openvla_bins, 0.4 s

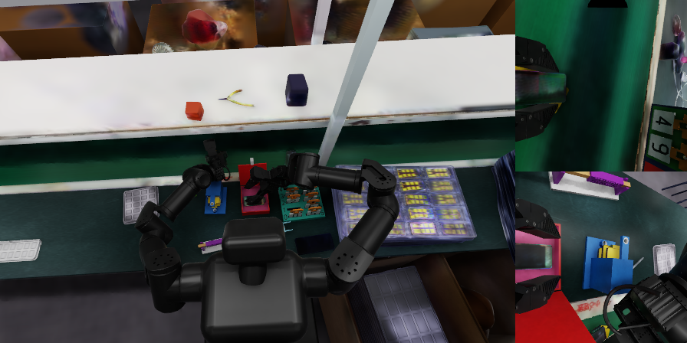R -43 101 1288, -61 41 68, -7 -88 46, 58. L -207 -82 1455, -18 -23 96, 96 -26 12, 49. Camera 1274, -2 -46 -89

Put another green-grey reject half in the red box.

150 119 126 133 148 173 180 132 124 90 144 124 132 72
